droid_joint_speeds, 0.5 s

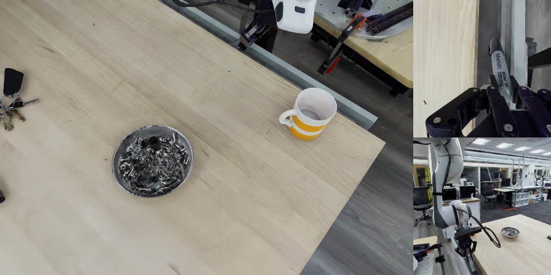R joints 5 18 -3 -156 -92 160 -4, 328 -6 -3, 13 -37 -92, -99 -14 -8, 21. Camera 759 337 548, -30 -35 -89, -75 66 -1

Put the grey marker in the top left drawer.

[0.01, 0.00, 0.00, 0.00, 0.01, 0.00, -0.01, 0.60]
